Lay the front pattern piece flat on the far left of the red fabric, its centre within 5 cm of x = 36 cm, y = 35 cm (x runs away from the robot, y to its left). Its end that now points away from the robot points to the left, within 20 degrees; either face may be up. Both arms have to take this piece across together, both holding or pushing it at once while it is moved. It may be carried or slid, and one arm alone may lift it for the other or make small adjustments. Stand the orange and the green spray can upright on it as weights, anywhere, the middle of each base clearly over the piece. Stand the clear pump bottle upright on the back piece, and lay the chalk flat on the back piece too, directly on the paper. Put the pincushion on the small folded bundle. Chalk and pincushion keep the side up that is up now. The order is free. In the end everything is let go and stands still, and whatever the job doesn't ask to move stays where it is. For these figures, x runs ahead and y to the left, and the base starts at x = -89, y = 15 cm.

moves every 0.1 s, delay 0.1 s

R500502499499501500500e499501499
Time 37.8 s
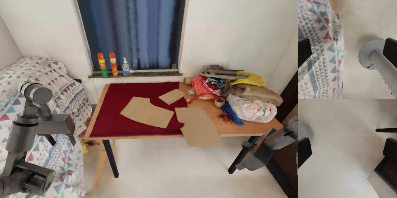C538 R606656333500597523578485561094e636640282 L394651354502600500600498498094e381631307 E500537

R501511496497503499500e498504496 L497501498
R501522493495506498500e496507491 L497501498
R502533489492510496500e494511487 L498501499
R504541484490512494500e492513484
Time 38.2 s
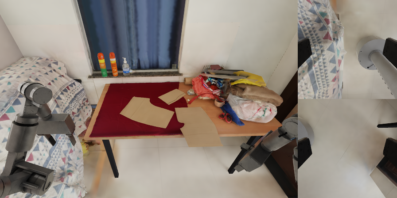C538 R607662332504598518582486556094e635642280 L394651354502600500600498498094e381631307 E500537

R506549478489514492500e490516480
R508556472489515489500e488517476
R510559465488516486500e487518472
R514561457488516483500e486518470
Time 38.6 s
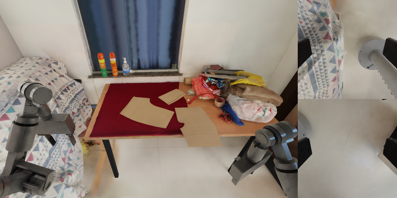C538 R610683323520598500590482539094e630649271 L394651354502600500600498498094e381631307 E500537

R517561449489514479500e485518465
R521558443491512476500e484517462
R524552439493509473500e484516459
R526544437495505471500e483514458
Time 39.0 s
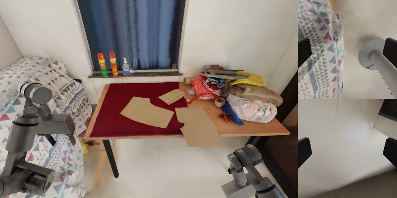C538 R618709302548585480587456523094e623656257 L394651354502600500600498498094e381631307 E500537

R526534437497501471500e483512457
R524526439499496471500e484509456
R521517445501492472500e483507456
R518508452503488473500e483504456
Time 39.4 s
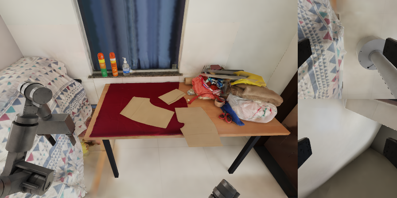C538 R629722277580556478560424524094e616661239 L394651354502600500600498498094e381631307 E500537

R512502459505484475500e484502456
R504498468507480479500e486499458
R497495474507478483500e487497460
R490493479507478486500e487496462
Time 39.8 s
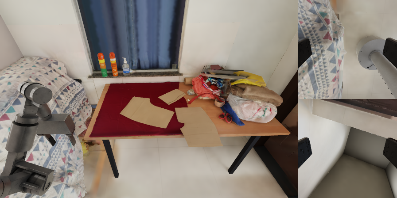C538 R633723260597522508519405526094e608662219 L394651354502600500600498498094e381631307 E500537

R483493484507478490500e488495466
R479493486507478493500e490494469
R477494490506480495500e491494473
R477495491505482497500e492494477
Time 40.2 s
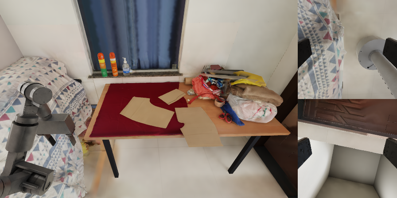C538 R625719255591507540499402518094e604660207 L394651354502600500600498498094e381631307 E500537

R479496492504486499500e494495482
R484497494502490499500e496496487
R490499496501494500500e498497492
R497500497e500499496
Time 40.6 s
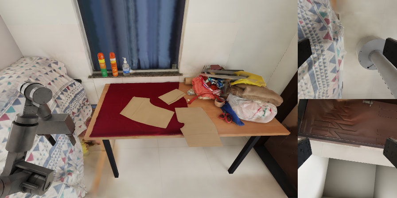C538 R618718254584504554496401514094e601658201 L394651354502600500600498498094e381631307 E500537

R500500498
hold
R500500498
R500500498
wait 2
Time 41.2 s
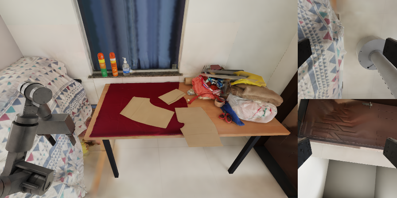C538 R617718254583504555496401513094e600658200 L394651354502600500600498498094e381631307 E500537

hold
R496498496501499499500e495499497
R484494488503496499500e484496488
R468490478504492498500e471491477
R453486469505488498500e458485469
R441482463505485500500e452479465
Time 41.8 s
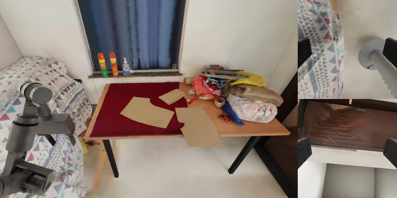C538 R608715247578498563492401507094e592655193 L394651354502600500600498498094e381631307 E500537

R432479460504483502500e450474464
R429478460502482504500e451470467
R433479465500483505500e457470472
R444483472499487506500e465474479
